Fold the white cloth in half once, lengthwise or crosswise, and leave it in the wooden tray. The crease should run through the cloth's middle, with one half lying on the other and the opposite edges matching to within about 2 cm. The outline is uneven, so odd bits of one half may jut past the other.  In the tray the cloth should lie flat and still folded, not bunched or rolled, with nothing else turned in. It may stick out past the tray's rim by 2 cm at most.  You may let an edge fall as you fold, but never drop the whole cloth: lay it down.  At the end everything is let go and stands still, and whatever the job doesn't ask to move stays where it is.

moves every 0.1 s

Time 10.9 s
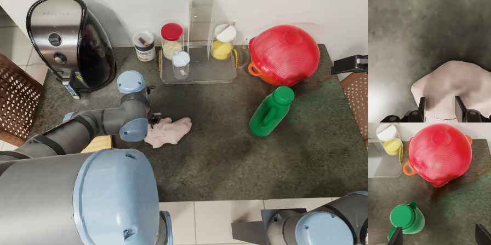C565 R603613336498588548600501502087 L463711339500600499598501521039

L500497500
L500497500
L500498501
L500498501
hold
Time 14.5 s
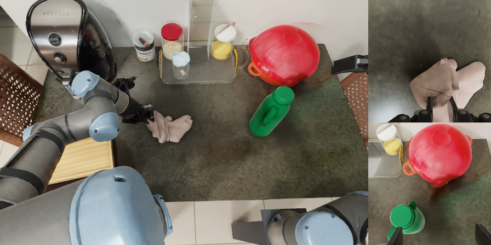C565 R603613336498588548600501502087 L470695341541591508589459519022

L517471504495500524490
L512478503497500519490
L508486502498500512490
L505491501499500507490
L503495500499500504490
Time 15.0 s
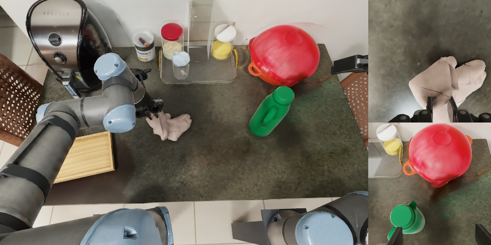C565 R603613336498588548600501502087 L473689342523597505595476520022

L502497500
hold
hold
hold
hold
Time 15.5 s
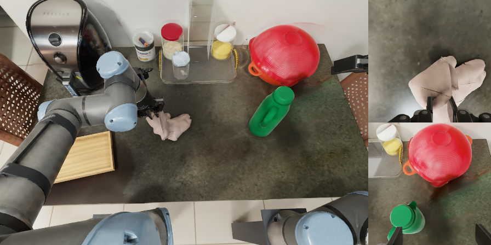C565 R603613336498588548600501502087 L474689342522598504595478520022

hold
L499495498
L499489497
L499478494
L498468491
L497456487
L495446484
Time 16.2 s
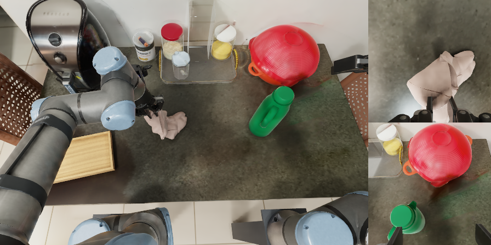C565 R603613336498588548600501502087 L474682339522598504595478520022

L489437477
L483431472500499502490
L473433466500499503490
L464437462499499505490
L451448457499499507490
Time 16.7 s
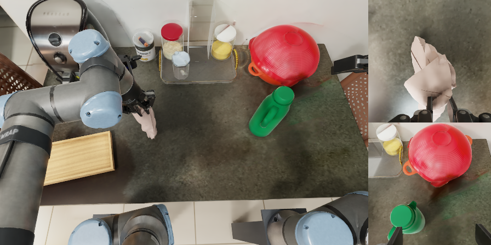C565 R603613336498588548600501502087 L468662331519598504596480521022

L441457454498499508490
L429469451498499510490
L420479449497499511490
L412488449497499511490
L408494449497499511490
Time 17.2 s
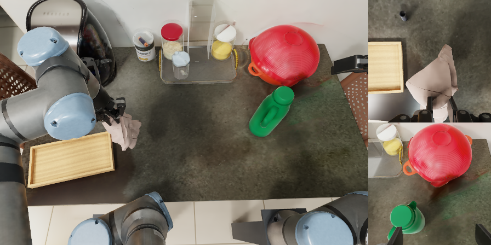C565 R603613336498588548600501502087 L446653317509600502597491522022

L404499451498500510490
L402502453498500508490
L400504456498500507490
L399505459498500505490
L397506462499499503490
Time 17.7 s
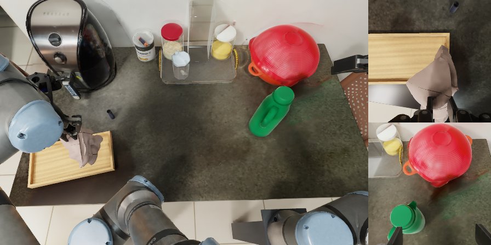C565 R603613336498588548600501502087 L419653305501600500598499522022

L396506465
L401506469
L407505472
L418504476
L428504479
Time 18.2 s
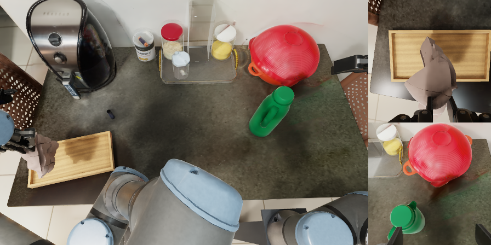C565 R603613336498588548600501502087 L388655296500600500597500523022

L442503483
L454503486
L469502491
L480501494
L489501497
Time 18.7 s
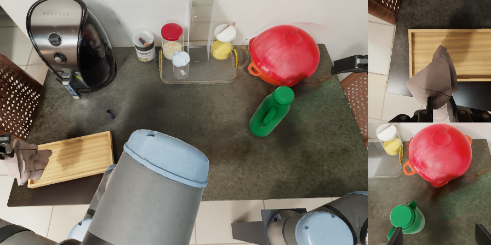C565 R603613336498588548600501502087 L375655292500600500597500523022

L494500498
L496500499
L498500499
hold
hold
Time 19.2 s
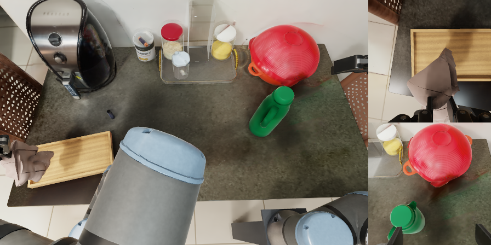C565 R603613336498588548600501502087 L374655292500600500597500523022

hold
hold
hold
hold
hold
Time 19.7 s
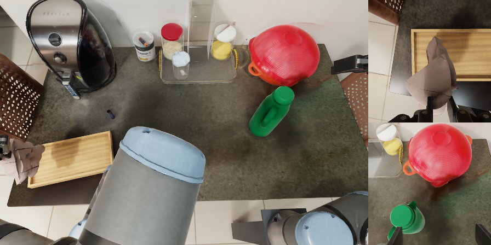C565 R603613336498588548600501502087 L374655292500600500597501523022

hold
hold
hold
hold
hold
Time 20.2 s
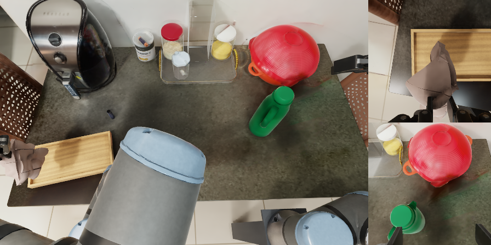C565 R603613336498588548600501502087 L374655292500600500597500523022

L500511501
L499522501
L499535502
L499544503
L503544509
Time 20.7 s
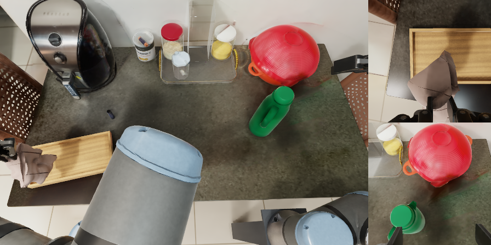C565 R603613336498588548600501502087 L374662292500600500597500523022

L508542516
L514537522
L520532526
L526528526
L531524525
